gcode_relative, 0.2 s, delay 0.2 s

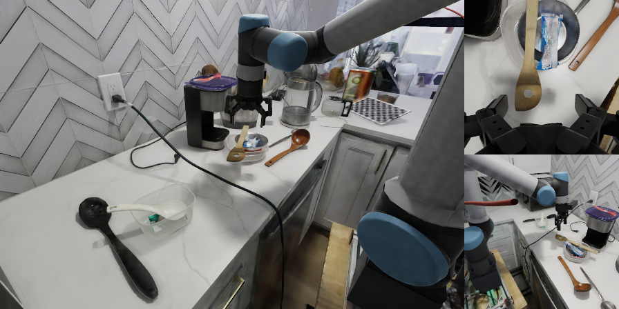R 501 -72 183, 7 -12 -99, -87 -50 0, 85. Camera 143 507 472, 50 -70 -52, -80 -60 3

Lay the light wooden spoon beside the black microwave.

G91 G1 X-0.4 Y0.1 Z0.5 A0.2 B0.0 C0.1 S85.0
